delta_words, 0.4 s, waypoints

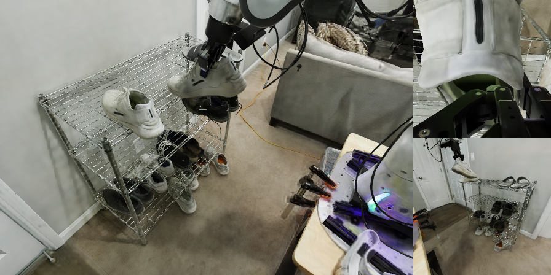R 12 336 634, -24 97 10, -50 -4 -87, 13. Camera 661, 3 70 72, 100 -4 0

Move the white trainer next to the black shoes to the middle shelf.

R right 70 down 30 tipnear 1 tipright 1 close 12
